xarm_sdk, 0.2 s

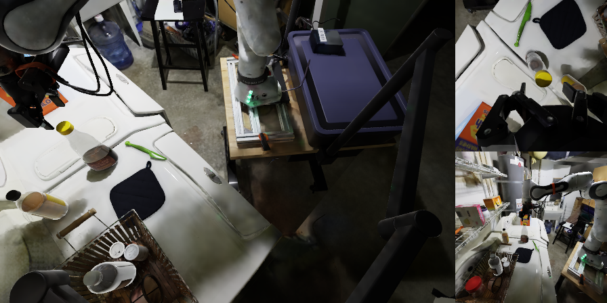R 589 313 280, 4 4 -100, 10 99 4, 70. Camera 166 703 763, -4 -45 -89, -100 9 0
arm.set_servo_cartesian([588.7, 312.9, 280.5, 177.6, 2.2, 174.2])
arm.set_gripper_position(717)

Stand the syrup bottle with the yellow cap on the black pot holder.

arm.set_servo_cartesian([592.4, 313.3, 280.7, 177.9, 3.0, 173.8])
arm.set_gripper_position(715)
